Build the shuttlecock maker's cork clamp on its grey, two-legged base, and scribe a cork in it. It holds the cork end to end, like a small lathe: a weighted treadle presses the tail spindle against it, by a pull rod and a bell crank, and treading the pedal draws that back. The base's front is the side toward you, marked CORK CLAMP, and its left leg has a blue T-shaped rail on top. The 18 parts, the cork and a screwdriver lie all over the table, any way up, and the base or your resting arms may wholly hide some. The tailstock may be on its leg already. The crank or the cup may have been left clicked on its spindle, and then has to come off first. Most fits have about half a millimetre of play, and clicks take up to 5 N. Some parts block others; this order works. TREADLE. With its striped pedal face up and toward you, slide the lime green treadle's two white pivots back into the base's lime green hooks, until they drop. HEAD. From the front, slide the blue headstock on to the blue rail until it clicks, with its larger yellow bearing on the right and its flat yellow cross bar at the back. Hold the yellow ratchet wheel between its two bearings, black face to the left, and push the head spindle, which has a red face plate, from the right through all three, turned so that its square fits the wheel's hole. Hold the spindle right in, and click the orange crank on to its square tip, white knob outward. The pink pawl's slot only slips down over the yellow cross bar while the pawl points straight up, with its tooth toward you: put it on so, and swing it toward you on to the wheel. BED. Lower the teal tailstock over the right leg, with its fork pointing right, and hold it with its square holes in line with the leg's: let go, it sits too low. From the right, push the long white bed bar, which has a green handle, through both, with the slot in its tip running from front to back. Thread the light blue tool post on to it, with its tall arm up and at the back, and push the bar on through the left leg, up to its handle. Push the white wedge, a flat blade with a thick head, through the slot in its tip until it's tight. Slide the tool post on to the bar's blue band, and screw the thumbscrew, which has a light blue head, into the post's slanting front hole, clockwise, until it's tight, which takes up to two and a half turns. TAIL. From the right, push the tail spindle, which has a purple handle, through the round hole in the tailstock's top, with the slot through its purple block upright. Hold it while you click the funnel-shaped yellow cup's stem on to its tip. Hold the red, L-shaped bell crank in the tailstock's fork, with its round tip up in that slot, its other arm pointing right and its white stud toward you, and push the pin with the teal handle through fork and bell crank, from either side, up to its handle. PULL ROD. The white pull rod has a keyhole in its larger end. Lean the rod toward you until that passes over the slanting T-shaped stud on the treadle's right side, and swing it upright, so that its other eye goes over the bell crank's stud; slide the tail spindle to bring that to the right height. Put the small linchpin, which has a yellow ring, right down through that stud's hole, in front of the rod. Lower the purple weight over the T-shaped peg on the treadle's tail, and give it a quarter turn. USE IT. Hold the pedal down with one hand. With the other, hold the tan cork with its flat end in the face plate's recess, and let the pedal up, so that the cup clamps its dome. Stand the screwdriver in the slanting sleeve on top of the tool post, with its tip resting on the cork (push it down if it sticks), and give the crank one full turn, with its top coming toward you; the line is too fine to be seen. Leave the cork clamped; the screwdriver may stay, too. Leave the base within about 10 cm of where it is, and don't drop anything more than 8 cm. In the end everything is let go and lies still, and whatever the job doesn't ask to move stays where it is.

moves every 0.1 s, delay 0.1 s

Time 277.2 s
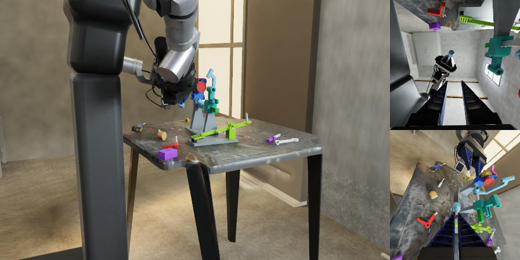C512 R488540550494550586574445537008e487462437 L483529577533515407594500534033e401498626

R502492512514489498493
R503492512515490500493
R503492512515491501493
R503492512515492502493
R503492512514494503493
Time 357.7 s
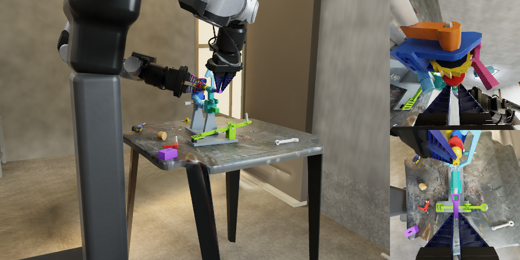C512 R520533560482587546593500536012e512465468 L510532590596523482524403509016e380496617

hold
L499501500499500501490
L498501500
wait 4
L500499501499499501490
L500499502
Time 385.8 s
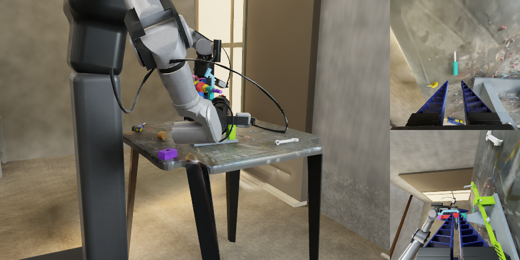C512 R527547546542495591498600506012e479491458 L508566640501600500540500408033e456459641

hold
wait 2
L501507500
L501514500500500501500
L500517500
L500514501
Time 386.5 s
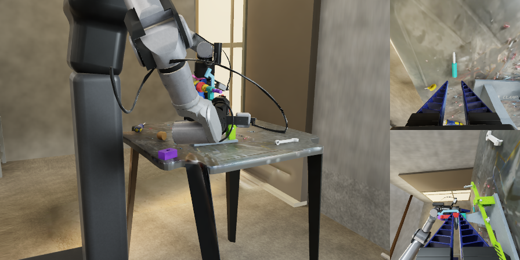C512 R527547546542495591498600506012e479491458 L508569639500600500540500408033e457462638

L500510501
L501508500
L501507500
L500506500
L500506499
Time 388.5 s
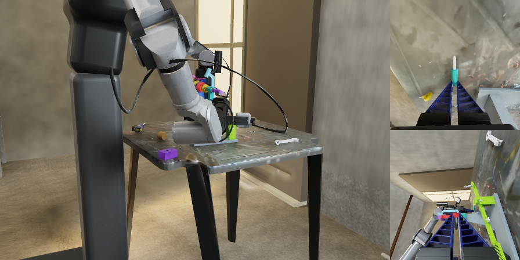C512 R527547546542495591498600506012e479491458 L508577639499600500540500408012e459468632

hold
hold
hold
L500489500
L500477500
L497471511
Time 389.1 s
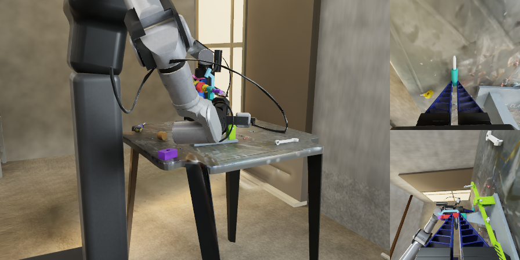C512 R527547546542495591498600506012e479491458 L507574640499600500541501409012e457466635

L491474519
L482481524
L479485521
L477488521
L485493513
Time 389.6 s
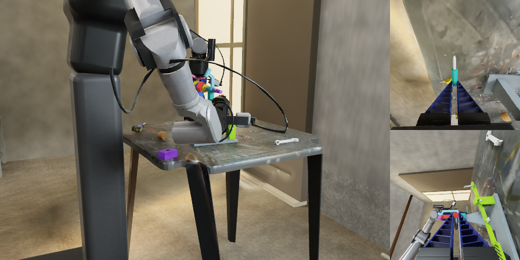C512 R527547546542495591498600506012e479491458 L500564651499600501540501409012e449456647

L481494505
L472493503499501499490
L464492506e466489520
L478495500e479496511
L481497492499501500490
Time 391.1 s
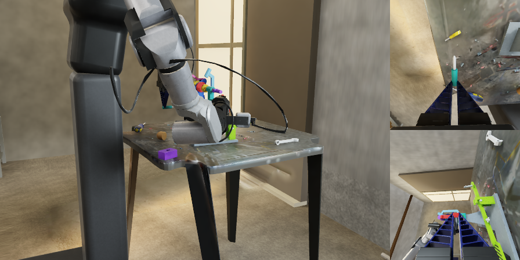C512 R527547546542495591498600506012e479491458 L466559642500600501539501408012e423445661

L486502479e492507501
L489503477499501500490
L489504472
L484506463
L490504476
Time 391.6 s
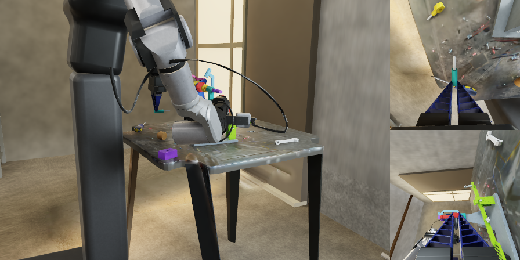C512 R527547546542495591498600506012e479491458 L457562627500600501538501407012e422449660

L493504476
L494506471500501500490
L492508462
L495505476
L498506476e504519493
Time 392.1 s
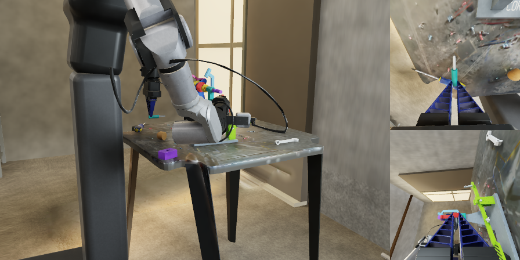C512 R527547546542495591498600506012e479491458 L454565614500600501537501407012e425457658

L501508470e508526489
L501508464
L501505477
L503505483
L505506484
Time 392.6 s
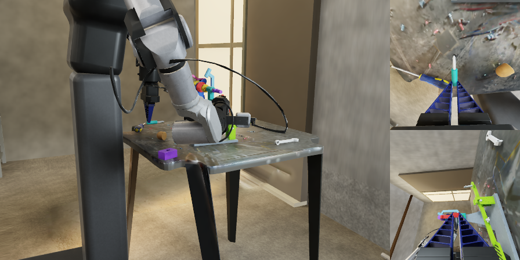C512 R527547546542495591498600506012e479491458 L453569600500600500536500407012e430468652

L505506484
L504505488500501500490
L503503490
L502502492
L503502494
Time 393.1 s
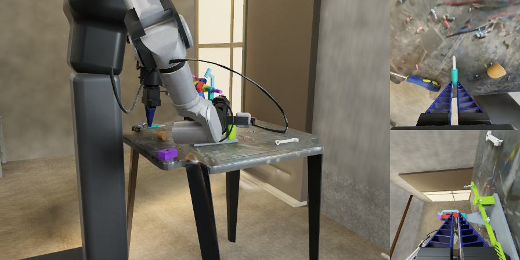C512 R527547546542495591498600506012e479491458 L455571593499600500536500407012e434473648

L502502495
L502502496
L502501496
L502501495
L502501496
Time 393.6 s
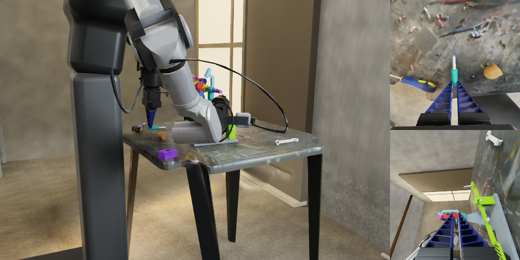C512 R527547546542495591498600506012e479491458 L456572590499600500536500407012e436475646

L502501499e497504499
Le496503500
hold
hold
hold
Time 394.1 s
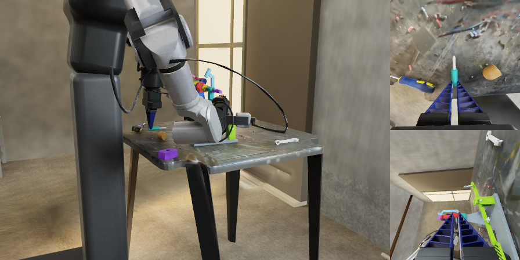C512 R527547546542495591498600506012e479491458 L456572590499600500536500407012e435476645

L501502500
L501506500501500499490
L500507500
L498506499
L499505500501500500490
L499505500
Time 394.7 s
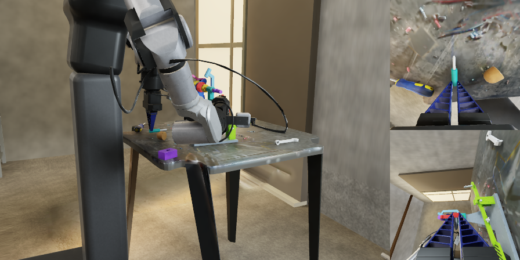C512 R527547546542495591498600506012e479491458 L457575590501600501536501407012e435477644

L498506500501499500490
L499506500
L499503500
hold
L499500500500500500514
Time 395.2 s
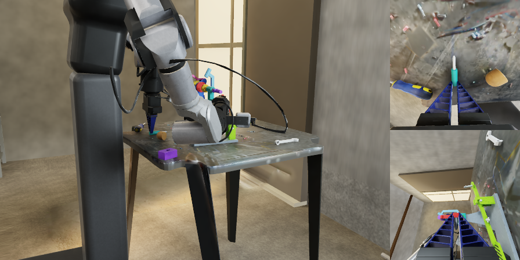C512 R527547546542495591498600506012e479491458 L457577590501600502536502407012e435479643

L499500500500500500513
L499500500500500500510
hold
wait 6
L500491500
L500481499
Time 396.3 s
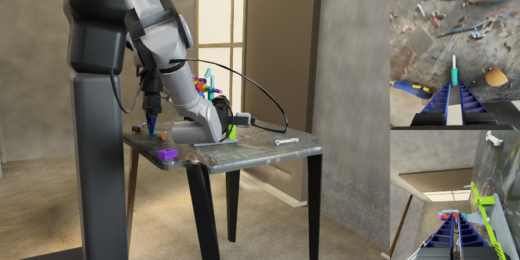C512 R527547546542495591498600506012e479491458 L457577590501600502536502407024e435479643

L502475498
L503474498
L505483500502501492510
L507492501504501485510
L500498500504501486505
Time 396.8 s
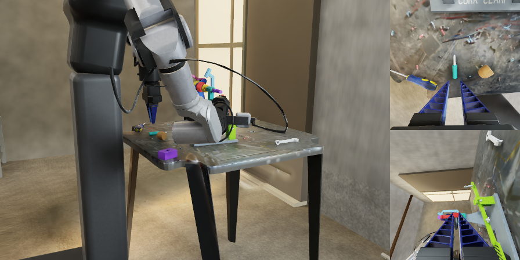C512 R527547546542495591498600506012e479491458 L459566590510599505536501407030e435475646

L501500500504501486500
L499500500502501492500e485510498
L495501498e491506499
hold
hold
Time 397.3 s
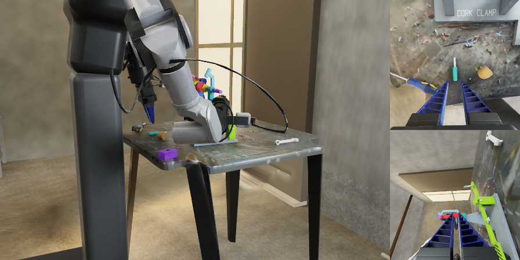C512 R527547546542495591498600506012e479491458 L458566591524597509535500406033e429479645

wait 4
L503507501
L505513501500499501500
L505515502
L504514502
L502511502
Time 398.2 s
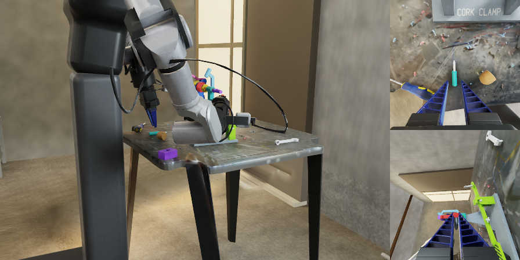C512 R527547546542495591498600506012e479491458 L461571591524597509536500407033e429480644

L501509501
L501507500
L501506500
L501506500
L500505500
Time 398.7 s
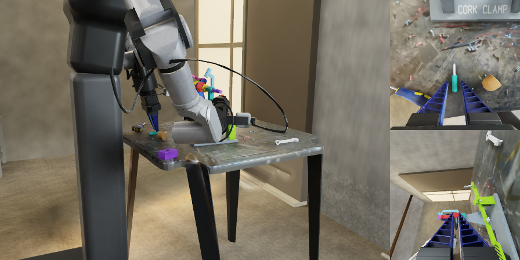C512 R527547546542495591498600506012e479491458 L462575592524597509536500407033e429481644

L499505500
L500505500
L500504500
L500502499
hold
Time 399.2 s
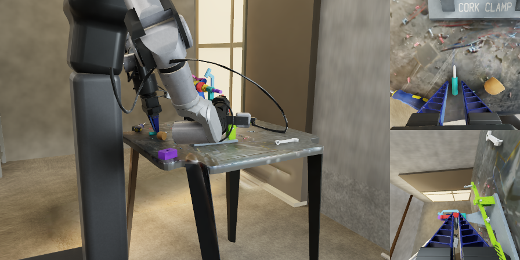C512 R527547546542495591498600506012e479491458 L462577592524597509536500407033e429482643

L499501499499500500468e495502500
L499501500500500500468e495502500
L499500501500500500482
L500500500500500500489
L500500500500500500489
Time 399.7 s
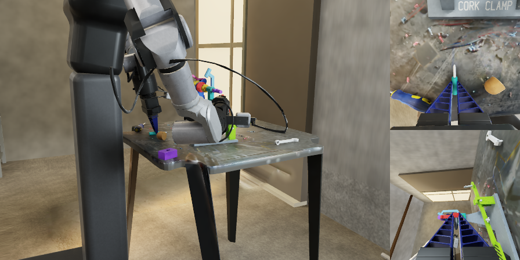C512 R527547546542495591498600506012e479492458 L462577592524597509536500407012e429482643

L500500500500500500489
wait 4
R498499506 L500488500
R495499513500499501490 L500476500
R494499515 L504467496
R495500513 L506465493
R496500510 L506471493
R496499510 L511475489e509500496
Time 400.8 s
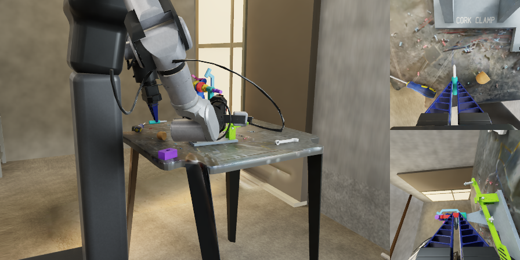C512 R525547551541496591497600506012e479492459 L463564591523597509537500407012e431479644

R496499510 L515473485e516502491
R496499510 L519471480
R498500507 L514481487
R499500503 L516483486
L518481483500501500490
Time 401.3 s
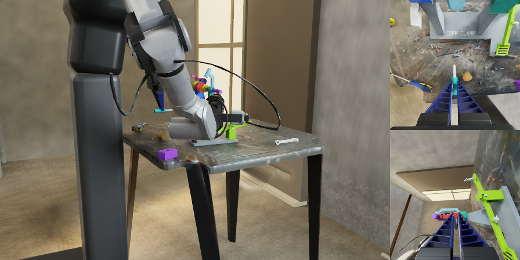C512 R523546556541496591497600506012e479493460 L469553585524597509536500407012e438479641

L525478479e535489484
L517486486e529485490
L519487487
L521487483
L528483480
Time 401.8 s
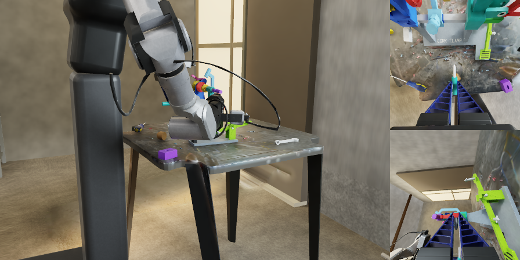C512 R523546556541496591497600506012e479493460 L478545575523597509535500406012e452475633

L519489487e525479488
L522492488e525475489
L529493487
L531493484500501499490
L521495489
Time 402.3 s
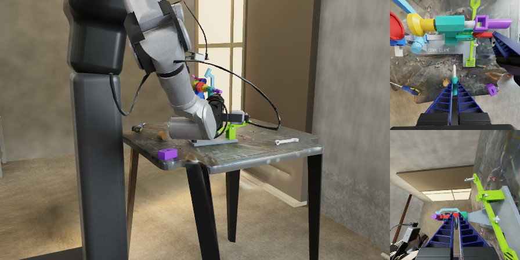C512 R523546556541496591497600506012e479493460 L491539567524597509535500406012e464468625

L517500495e512485492
L517504496e511484493
L518504499
L513504499
L509502499
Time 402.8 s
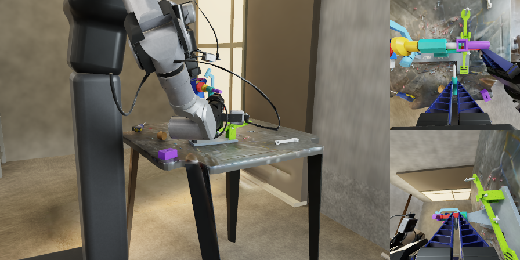C512 R523546556541496591497600506012e479493460 L500540564524597508535499406012e468464621

L507502499
L506503499
L506503500e503494498
L505503500e504494498
L505502502
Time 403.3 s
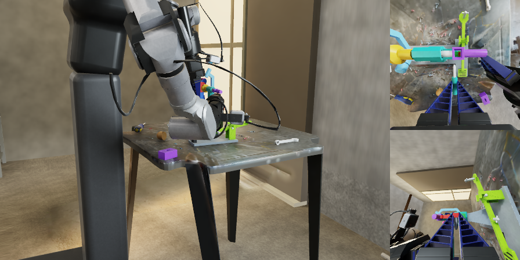C512 R523546556541496591497600506012e479493460 L503541563524597508535499406012e469463619

L504503501
L504502500
L502501500
hold
hold
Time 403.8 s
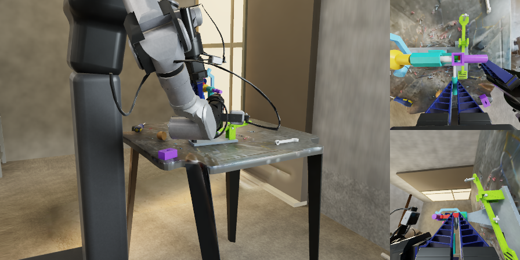C512 R523546556541496591497600506012e478494461 L505542564524597508535499406012e469462619

hold
R500501500503501500490
R500503500505501501490
R500504500506500502490
R500504500506500501490
R500503500
R500502500
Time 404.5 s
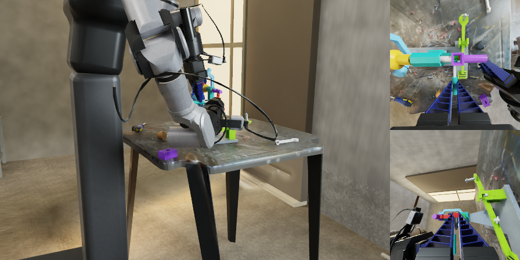C512 R523547555543488590495599515012e477497467 L505542564524597508535499406012e469462619

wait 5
R498500503
R497501506500499501490
R496500508
R497500508
R498500506
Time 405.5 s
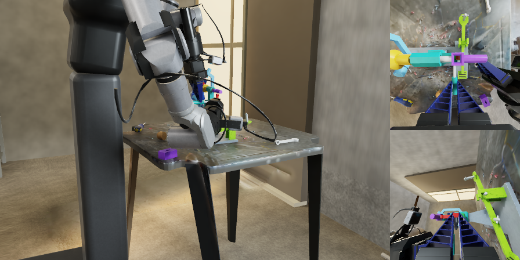C512 R522548557542488590494599515012e477498468 L505542564524597508535499406012e470462619

R498500505
R498500506
R497500506
R499500503
hold
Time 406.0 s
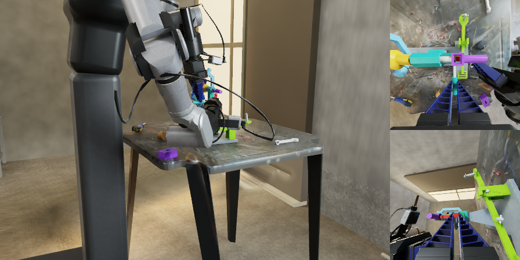C512 R521548560542488590495599515012e477498469 L505542564524597508535499406012e470462619

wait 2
R500497501
R500494501499501499490
R500492499
R500492499
R500495500
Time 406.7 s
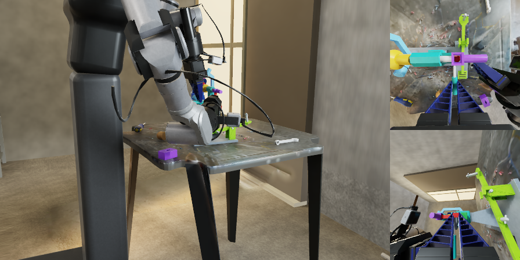C512 R521546560542489590496599514012e477497466 L505542564524597508535499406012e470462619

R500498500
hold
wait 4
R500501499501500501490
R500501499503501501490
hold
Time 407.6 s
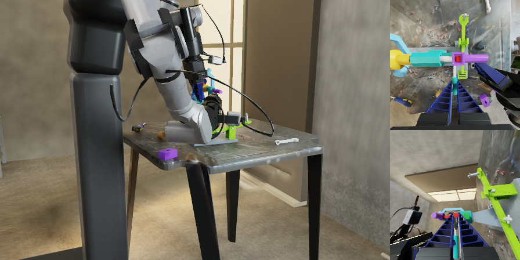C512 R521545560542488590495599515012e477497466 L505542564524597508535499406012e470462619

hold
hold
hold
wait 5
L500501500501501501490
L500502501502501502490
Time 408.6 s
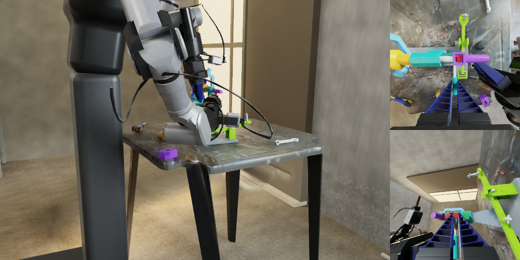C512 R521545560543487589495598517012e476498467 L505542564524597509534500406012e470462619

L499501500
hold
hold
hold
L502500500
L505500501
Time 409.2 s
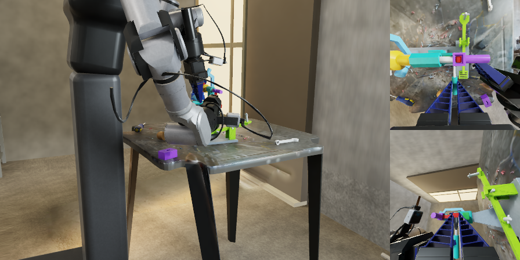C512 R521545560543487589495598517012e476498467 L505543564523597510534501406012e470462618

L506500502
L506499501
L506499501
L508500502
L508500502
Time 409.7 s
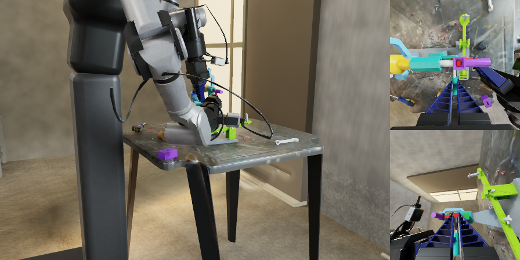C512 R521545560543487589495598517012e476498467 L506543565522597510533502406012e470462618

L506499502
L504499502
L504499502
L504499501
L502500500
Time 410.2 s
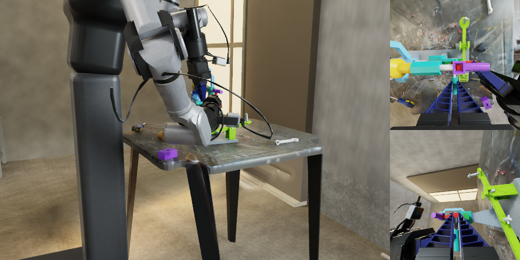C512 R521545560543487589495598517012e476498467 L508543565522597510534502406012e470462618

hold
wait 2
R500500500500500500514
R500500500500500500510
R500500500500500500507
hold
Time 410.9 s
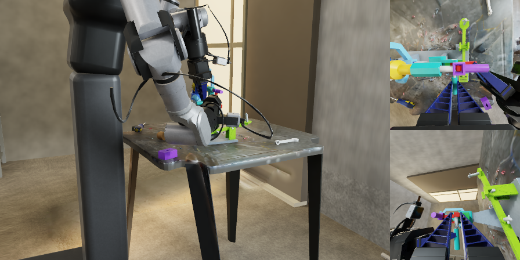C512 R521545560543487589495598517021e476498467 L508543565523597510534502406012e470462618

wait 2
L500500500500501503490
L500500500499501506490
L503500501499500504490
L505500501
L503501501499499501490
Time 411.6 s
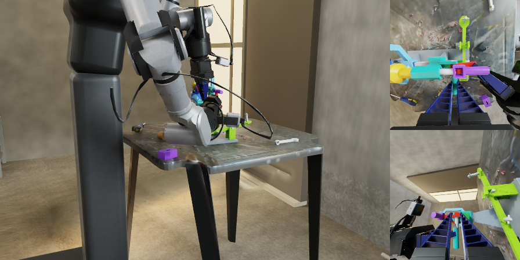C512 R521545560543487589495598517021e476498467 L509543566518598509533503406012e471461617

L503501501
L505501502
L504501501
hold
hold
